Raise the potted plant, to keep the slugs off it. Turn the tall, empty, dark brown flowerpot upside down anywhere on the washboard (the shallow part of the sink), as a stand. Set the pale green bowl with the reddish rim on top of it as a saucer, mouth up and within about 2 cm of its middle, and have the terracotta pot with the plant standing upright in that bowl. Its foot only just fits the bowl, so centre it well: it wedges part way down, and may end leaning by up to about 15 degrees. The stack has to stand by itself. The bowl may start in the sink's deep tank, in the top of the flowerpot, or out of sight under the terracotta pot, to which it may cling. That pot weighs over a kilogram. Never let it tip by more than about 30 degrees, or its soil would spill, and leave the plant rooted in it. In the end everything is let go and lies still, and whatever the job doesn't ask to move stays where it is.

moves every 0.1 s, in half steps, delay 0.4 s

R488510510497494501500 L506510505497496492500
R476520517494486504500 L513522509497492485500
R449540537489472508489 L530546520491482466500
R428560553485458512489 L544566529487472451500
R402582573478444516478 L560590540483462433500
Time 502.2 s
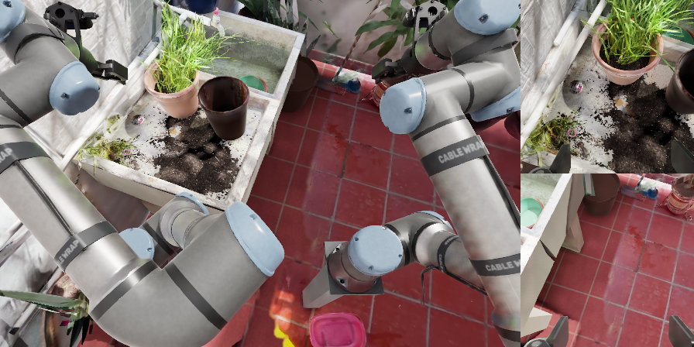C561 R583639390498589546600501502087 L402636388500587549600499502088

R382598585475432519478 L572606548479454417500
R367610596471424521473 L580618555477450409500
R359614603470418523479 L584626559475446404500
R356618606469418525474 L586628560471444404495
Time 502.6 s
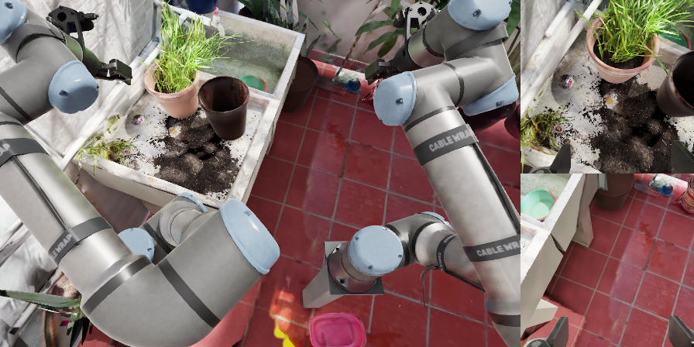C561 R578643394492590542599504511085 L405641389507588546599488509088

R353618607470418527480 L588628561467444402495
R352620608475422532475 L586626560459444405495
R352620608479424536480 L587624558454446406490
R352620608483430541476 L585624557448446408500
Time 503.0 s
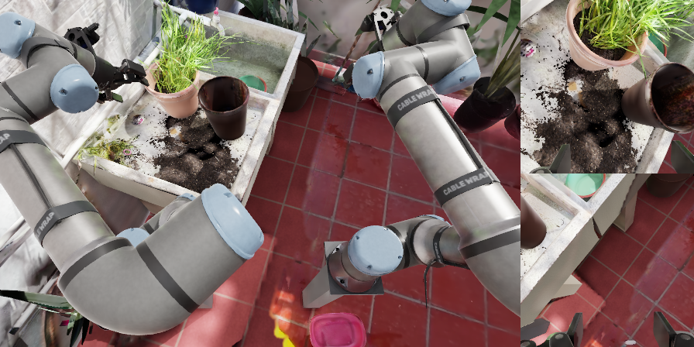C561 R563655405474593525591514540063 L414654396530586543585456530088

R351620610487436547481 L583622556445448411500
R351620610491440552477 L582622555442448412500
R351620610494444555482 L582622555440450411504
R351620610495446558478 L576624557437450412505
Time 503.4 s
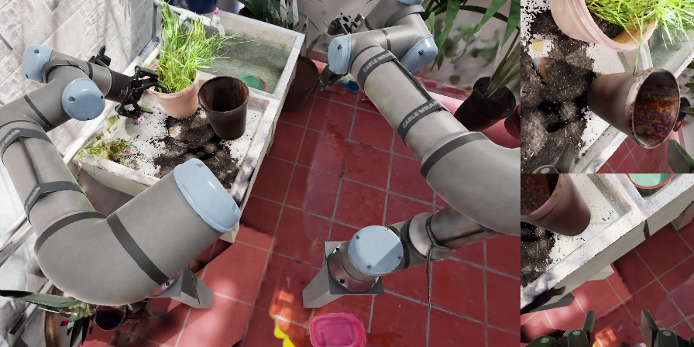C561 R547668416460591506573528562045 L423668402550577540557436552082

R350622607496448561482 L572628557435452413505
R350628596497450566480 L561634556432454413505
R351634583499452572485 L554640557430456417500
R364632558503458573487 L543636551434460423500
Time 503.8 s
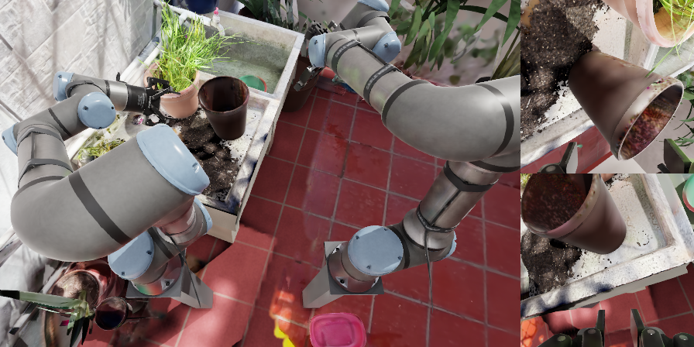C561 R529682429444582488547544576026 L433682409568563537518436575077

R377630538505464573492 L534630547437466430500
R403608518505474561495 L526608538449472442500
R424590504505482552500 L518588530458480454500
R452560498502490535500 L512560520471486469500
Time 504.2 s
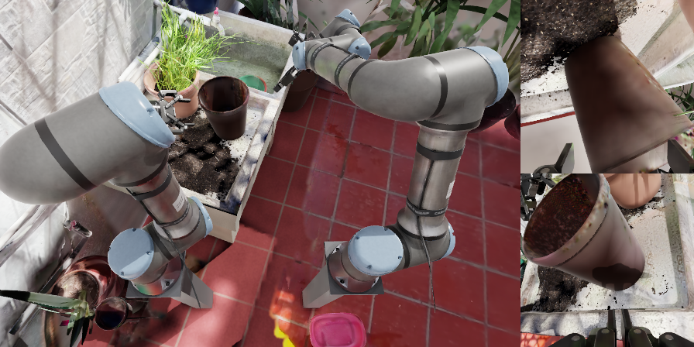C561 R509699443427562470512555583007 L442700417582543538478463590083

R471538496502494521500 L507536513482492482500
R483520498501498512500 L505520507489496490500
R491510500 L503510504496498495500
R496504500 L501504503
